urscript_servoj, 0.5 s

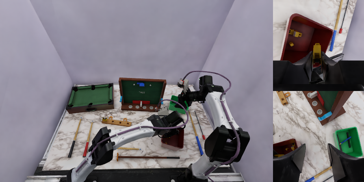R joints -12 96 94 -62 -47 -58, 383 -278 224, 43 66 -62, 84 -55 0, 57. L joints -67 130 121 -43 -11 -76, 229 -239 132, 42 -47 -78, 9 -83 55, 16. Camera -96 -5 840, 68 -2 -73, -2 -100 1
servoj([-0.2084, 1.6821, 1.6374, -1.0878, -0.8177, -1.0096]) # right
rq_move(92) # right
servoj([-1.1740, 2.2771, 2.1183, -0.7469, -0.1992, -1.3311]) # left
rq_move(210) # left

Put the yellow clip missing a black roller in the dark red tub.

servoj([-0.2084, 1.6821, 1.6364, -1.0878, -0.8177, -1.0096]) # right
rq_move(89) # right
servoj([-1.1803, 2.2777, 2.0551, -0.6565, -0.2197, -1.3253]) # left
rq_move(255) # left
